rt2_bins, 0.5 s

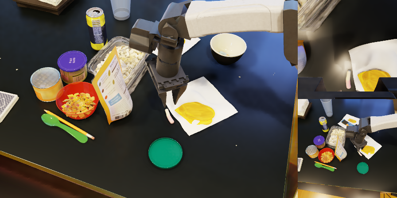R 423 9 63, 8 -10 -99, -80 -59 -1, 27. Camera 316 539 712, 19 -62 -76, -95 -30 0

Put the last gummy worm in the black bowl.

0 128 128 128 128 128 128 161
